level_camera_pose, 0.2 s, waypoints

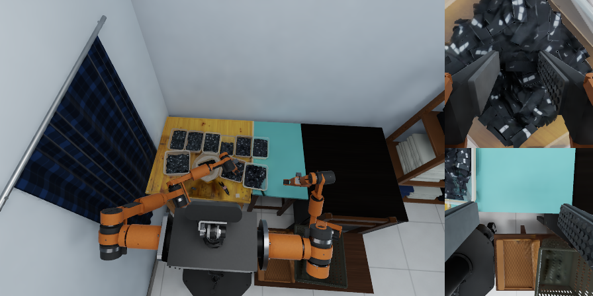R 399 1321 458, 2 97 25, 100 0 -9, 73. L 80 1503 625, 22 96 16, 60 -1 -80, 38. Camera 1535, 0 89 46, 100 0 0
R600830364502597525600500491073 L520876406522596516560499420038

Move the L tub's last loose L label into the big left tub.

L520876406523596516560499420041
